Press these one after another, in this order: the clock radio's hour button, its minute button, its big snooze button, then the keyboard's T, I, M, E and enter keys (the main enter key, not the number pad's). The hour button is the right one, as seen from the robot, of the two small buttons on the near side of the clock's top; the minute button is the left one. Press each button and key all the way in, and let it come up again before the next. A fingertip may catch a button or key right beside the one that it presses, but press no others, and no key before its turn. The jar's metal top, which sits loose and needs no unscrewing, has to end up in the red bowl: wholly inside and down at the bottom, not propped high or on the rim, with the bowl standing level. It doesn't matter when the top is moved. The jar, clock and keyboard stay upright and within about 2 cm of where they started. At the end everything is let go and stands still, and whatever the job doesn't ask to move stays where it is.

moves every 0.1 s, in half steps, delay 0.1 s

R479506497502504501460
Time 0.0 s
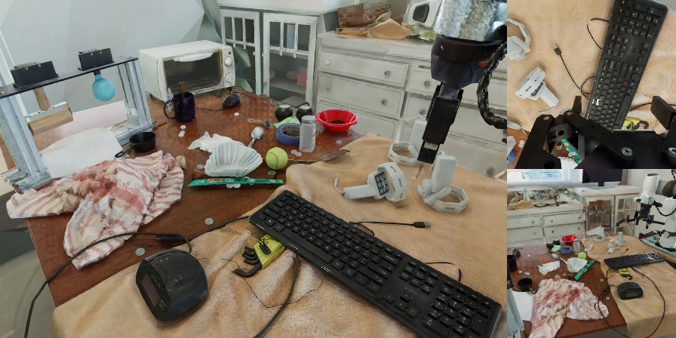C531 R567563363496600505450502414088e666458303

R456512494502506501460
R417524489505512503460
R383534484505518503460
R362542483505522503460
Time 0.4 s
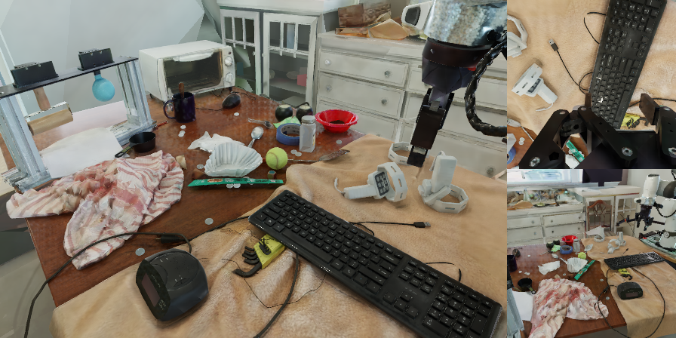C531 R559565362495600508446504416055e660457305

R351546482505524503460
R348548485506524501460
R348548489508524502466
R347548491508524502477
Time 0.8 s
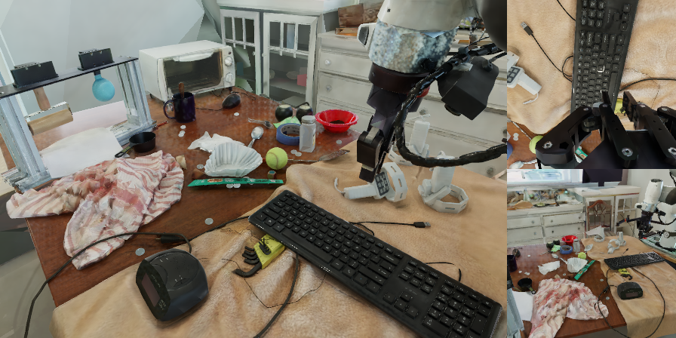C531 R541570358494599511438505422019e646455312

R349546492507524503487
R349546492507524503500
R347546491507524503500
R345546490507524503500
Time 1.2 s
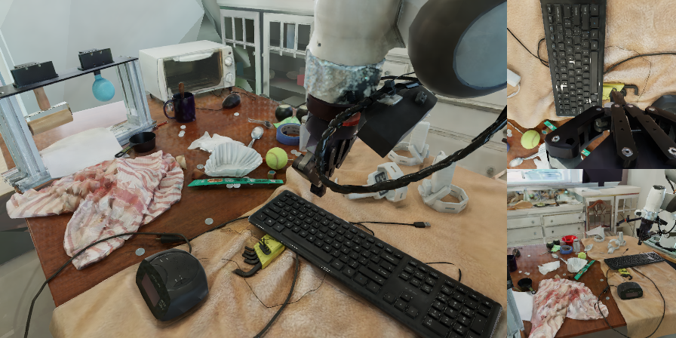C531 R518577356494598517429508430000e625459322

R346546488507524503500
R349546487508524502500
R352546489507524499500
R364542492507524499500
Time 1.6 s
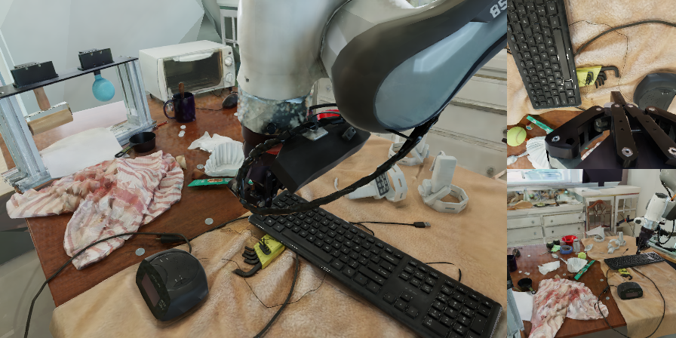C531 R496583352493598520422507438000e608467328

R373538497510522498500
R395532501510520498500
R414524503510516498500
R437516507508512497500
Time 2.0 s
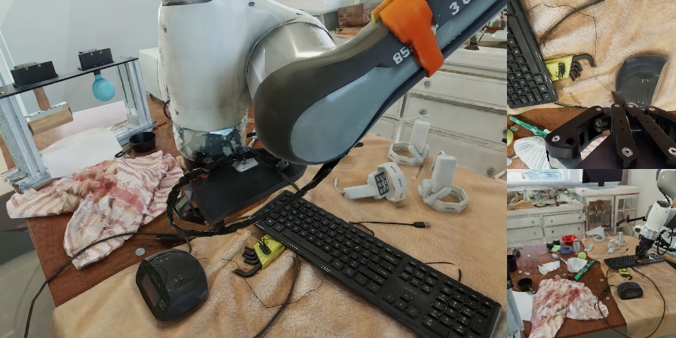C531 R480588350494597522417507445000e594476330

R454510509508510497500
R472504511506508496500
R488500512506506496500
R497498510505504498500
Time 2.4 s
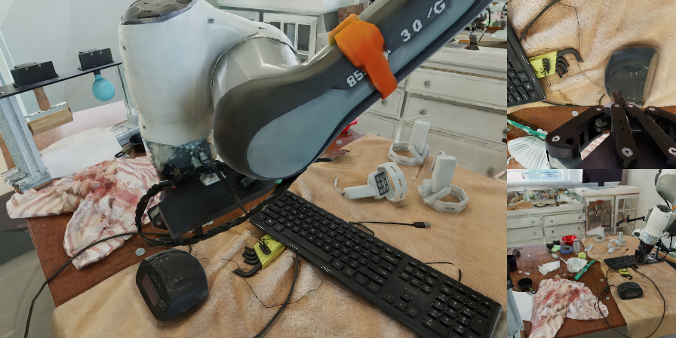C531 R474590349494597523415508447000e589481330

R502496510505504498500
R505496509506504496500
R505496509506504496500
R504496506
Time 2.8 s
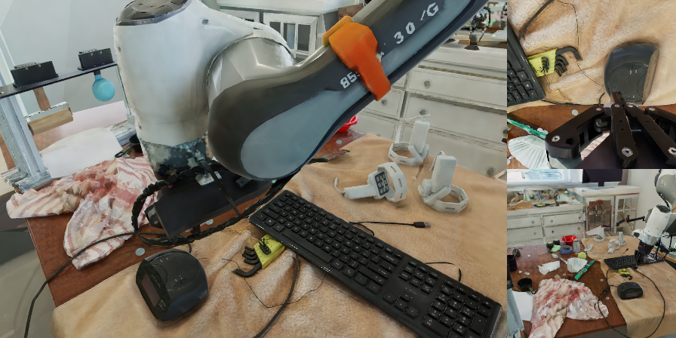C531 R474590350495597524415508448000e588482330

R503498504
hold
hold
hold
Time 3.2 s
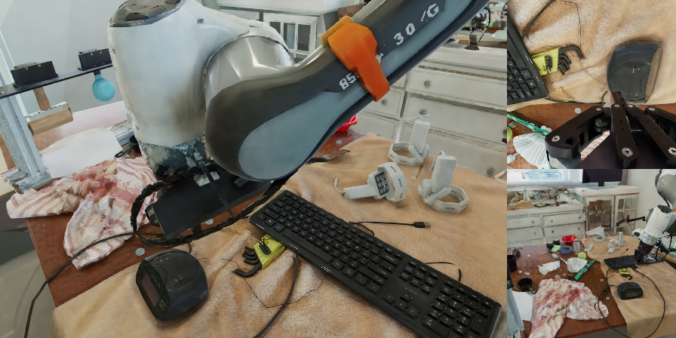C531 R474589351496596526414510450000e588482329

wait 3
R489518490513500502500
R475536483525500503500
R466558475538502505500
R463568471539502506500
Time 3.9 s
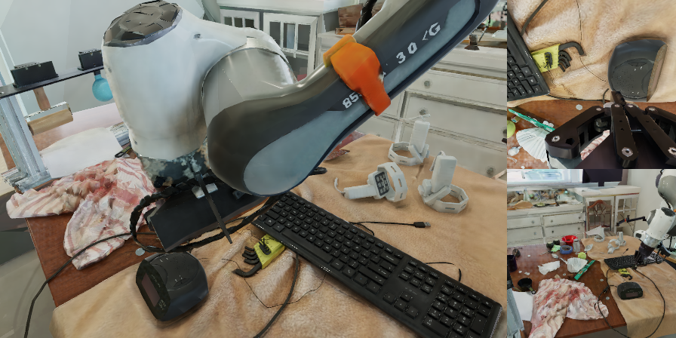C531 R473592351496594534414514451000e586484327

R467560477533502505500
R475552488525502503500
R482540500519502502500
R486532507514502502500
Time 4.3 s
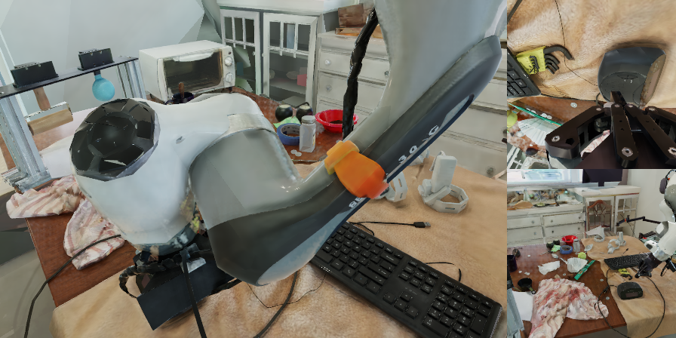C531 R469602346494586551413521455000e579491319

R490524506510500503500
R494522504
R497520501
R498522499
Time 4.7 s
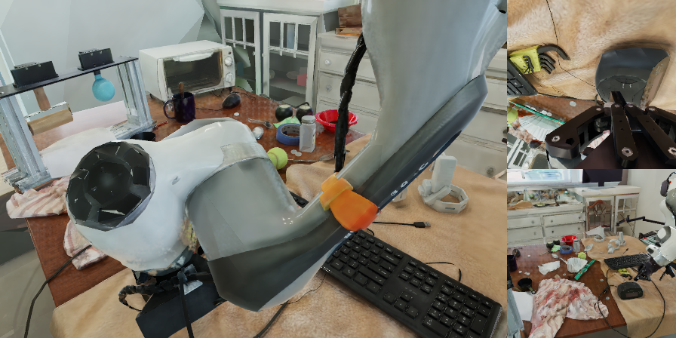C531 R468605347494584555413522456000e577494318

R498520499
R497522496
R497522496
R497518496
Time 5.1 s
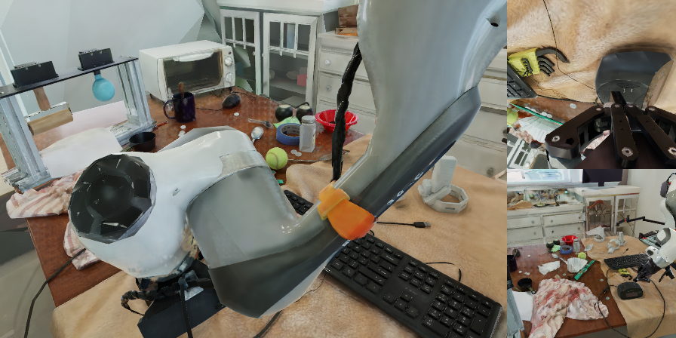C531 R468607347495583555413523457000e576495318

R495514496
R495510496
R495506496
R495506496
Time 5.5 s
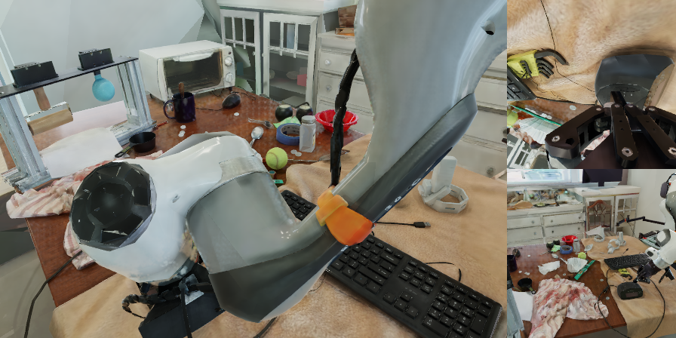C531 R468608347495583555413523457000e576496318

R495506496
R495506496
R497506496
R498504499
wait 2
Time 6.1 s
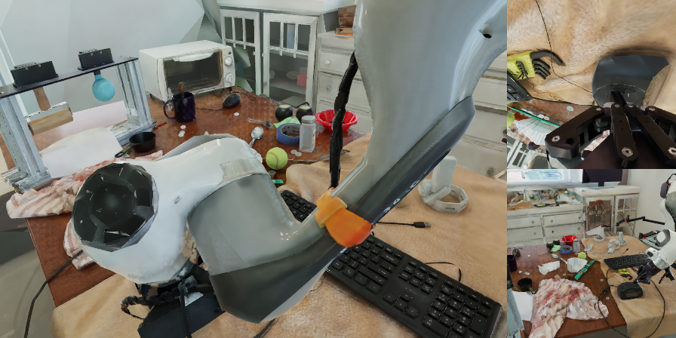C531 R467609347493584555413522456000e576496318

hold
hold
R504500500
R504500500
R504500500
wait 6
R501502498
R501508498
R500512500
R500518500
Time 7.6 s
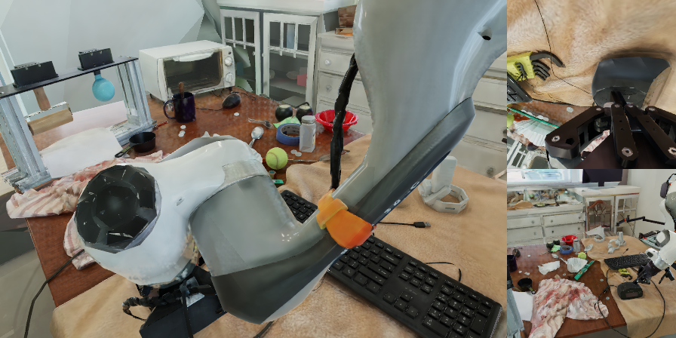C531 R468610347493584554413522455000e576496318

R500520500
R497524501
R496522500
R496520500
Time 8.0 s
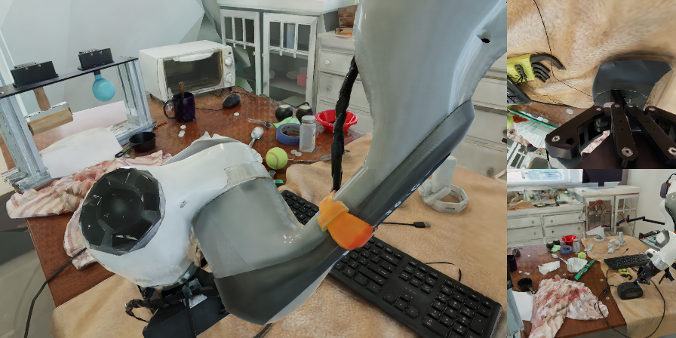C531 R468611347493584554413522455000e576496318

R496520500
R496520500
R496520500
R496520500
R496520500
R496520500
R496494500
R496466500
R489466495
R482466491
R480474486
R485482486
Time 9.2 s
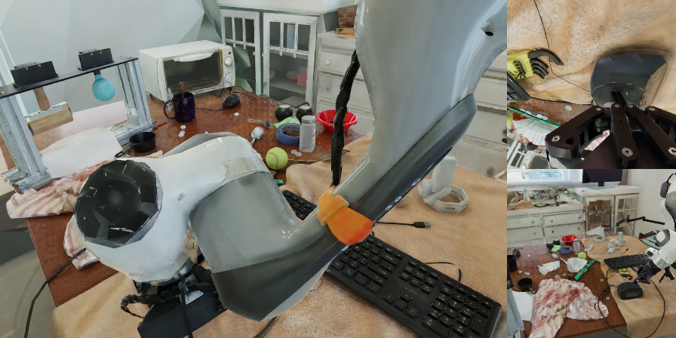C531 R466608346491584554413520455000e576496317

R492494489501502494500
R496504494499502493500
R497508496499504493500
R497512496499504493500
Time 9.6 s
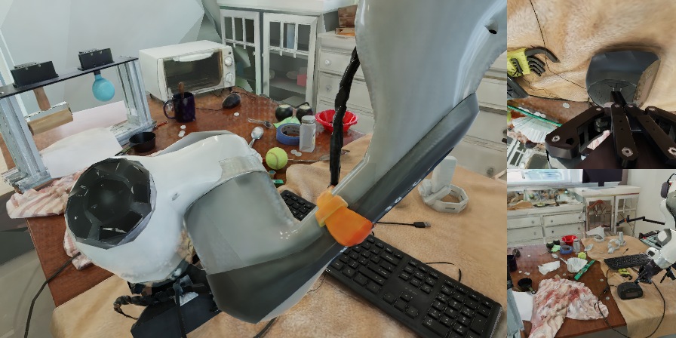C531 R465607345491583554413520455000e576496317

R497512496499504493500
R497508496498504495500
R497504496500502496500
R497500496
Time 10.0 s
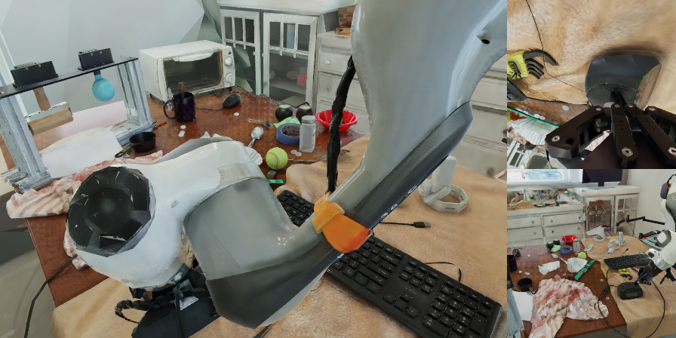C531 R465609345492584554413521455000e575497317

R497498496
R497498496
R497498496
R497498496
R497500496
hold
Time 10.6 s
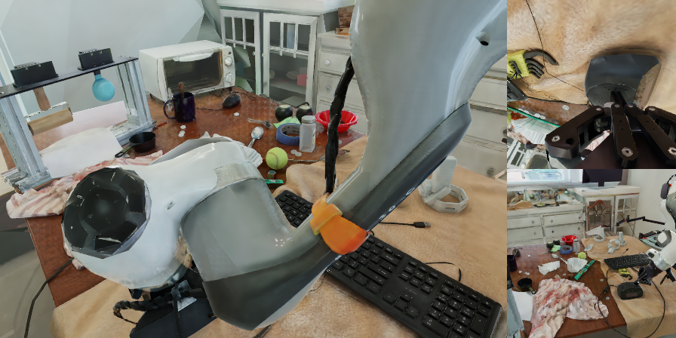C531 R465609345492583555413521455000e575498317

hold
hold
hold
hold
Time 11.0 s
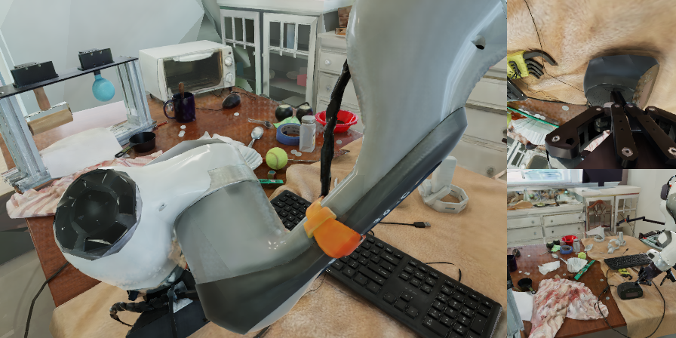C531 R465609345493584555413522456000e574499316

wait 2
R502502501
R503508499
R502512501
R502518501
R502520501
R500522500
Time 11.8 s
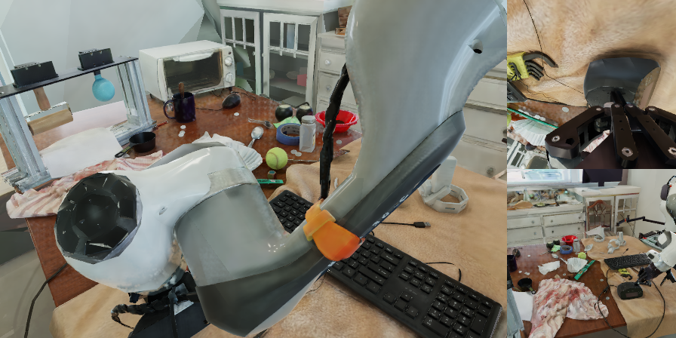C531 R465610345494584555413523456000e574499316

R499520502
R499520502
R500520500
R500520500
R499520502
R499520502
R500520500
R499520502
R499488502
R499458502
R479456516
R464458529
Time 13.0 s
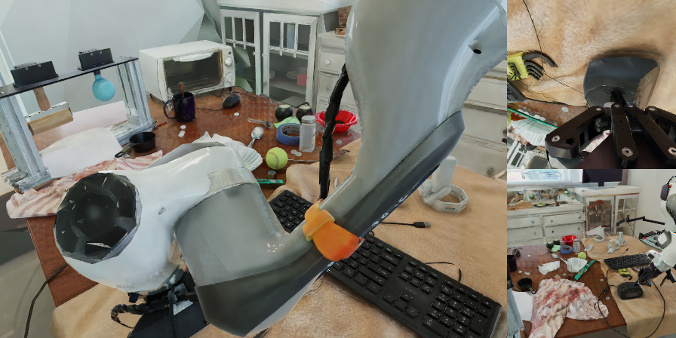C531 R464609345494584554413522456000e574500317

R455468538
R454482540
R466508530
R478522518
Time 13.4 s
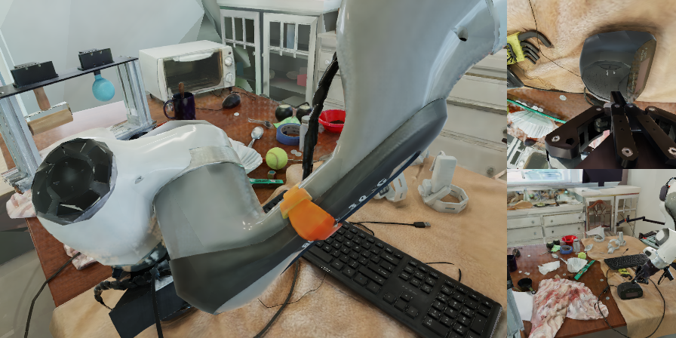C531 R459605349493584554413522455000e573501318

R487524509
R491520505
R493514505
R493508505
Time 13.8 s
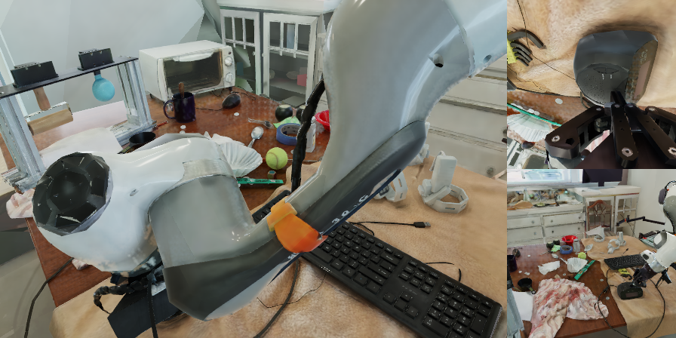C531 R458609350494584554413523456000e571505318

R493508505
R493512505
R493516505
R495516506
R496516505
R496516505
R496516505
R496516505
R496516505
R496516505
R496516505
R496498505
R496480505
R497456505
R499432506
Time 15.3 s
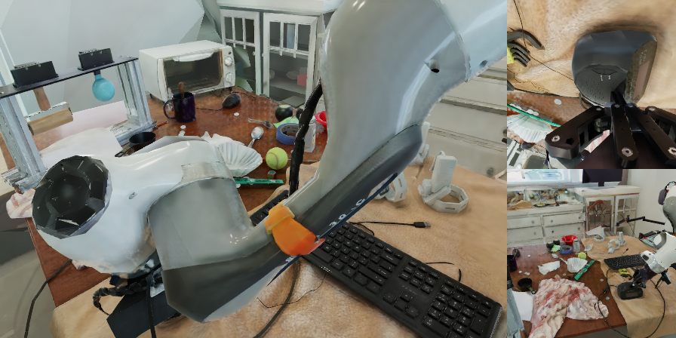C531 R457609350494584554413522456000e571506318

R533418523490496497500
R565408540479490492500
R605430559471484491500
R631454569467480491500
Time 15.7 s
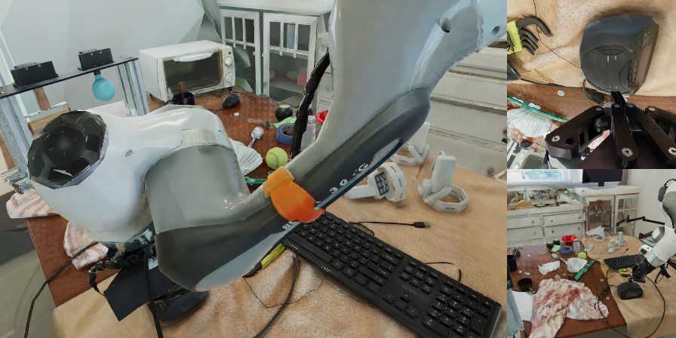C531 R459601353494586550415522453000e574500321

R646476570464478492500
R656490564464478492500
R657492555463478493500
R654492549465478494500
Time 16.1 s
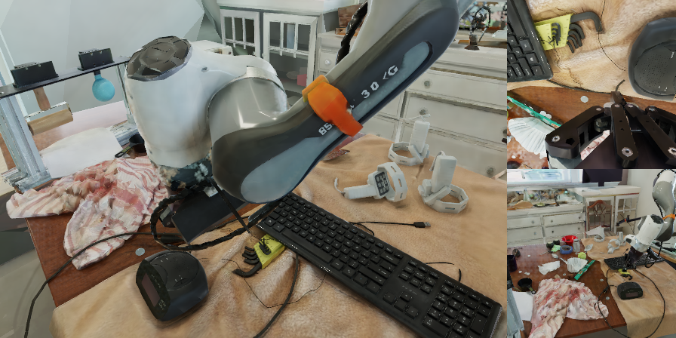C531 R475599367497594533420518442000e585487332

R651488550464478496500
R647486550466478497500
R622484541472480498500
R599484530479484501500
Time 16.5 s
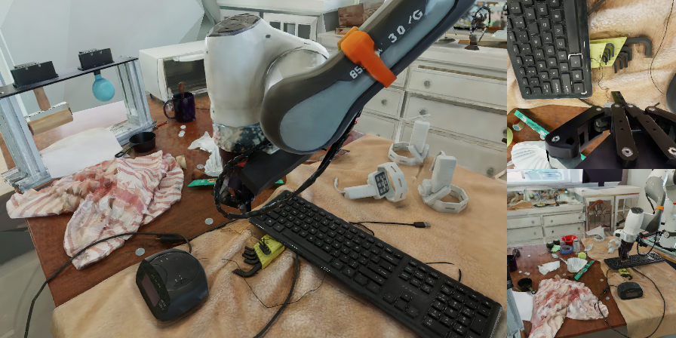C531 R495600377500599514427510432000e596478340

R569484513488488503500
R547486503494492504500
R529486496497496505500
R519484493502498505500
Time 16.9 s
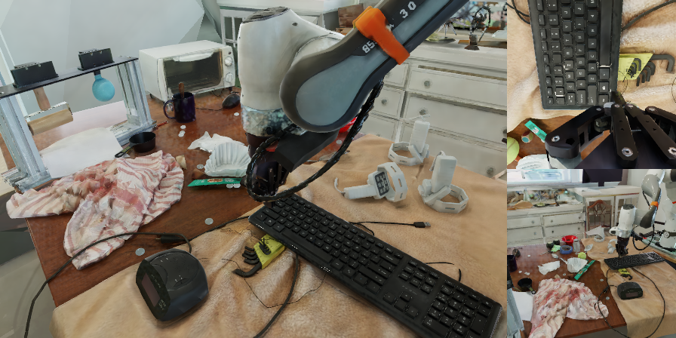C531 R505600381501600506431505428000e602475344

R512484494502498505500
R511484496502498505500
R510484498502500505500
R511484501502500505500
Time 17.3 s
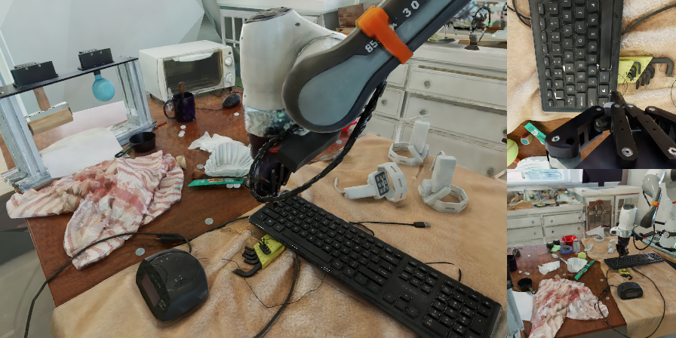C531 R506600380501600506432505427000e603474343

R511484501
R509488500
R505494498
hold
